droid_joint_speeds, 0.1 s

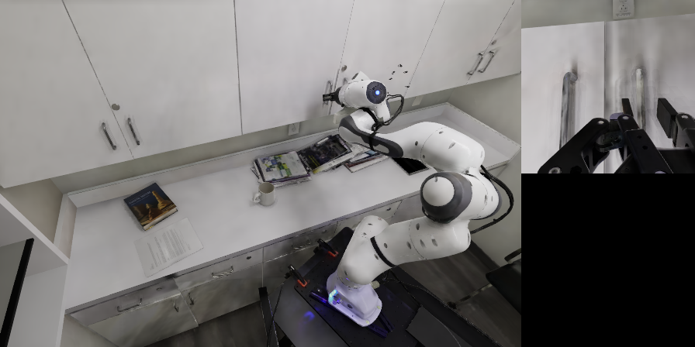R joints 15 -34 -48 -129 -47 161 22, 491 -377 599, 75 -43 -51, 49 87 -1, 31. Camera -100 558 1185, 53 -47 -71, -67 -75 0

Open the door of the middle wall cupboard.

[0.00, 0.00, 0.00, 0.00, 0.00, 0.00, 0.00, 1.00]
